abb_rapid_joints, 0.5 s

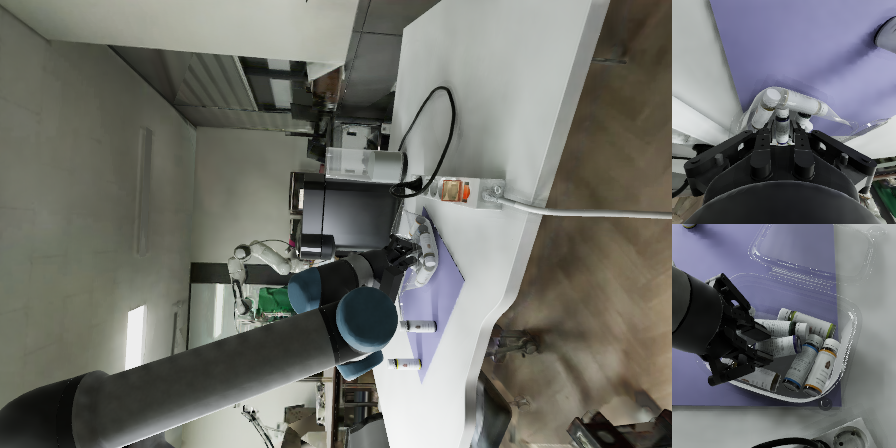R joints -213 -60 131 -188 -69 152, 569 -105 44, 56 7 -83, -2 100 7, 26. Camera -27 -500 283, 87 48 -9, -6 -8 -99
MoveAbsJ [-213.2,-60.3,131.1,-188.1,-68.8,152.1], vmax, fine, tool0;
g_MoveTo 25.8;

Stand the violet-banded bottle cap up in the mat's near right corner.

MoveAbsJ [-213.0,-59.8,130.8,-188.4,-68.9,152.3], vmax, fine, tool0;
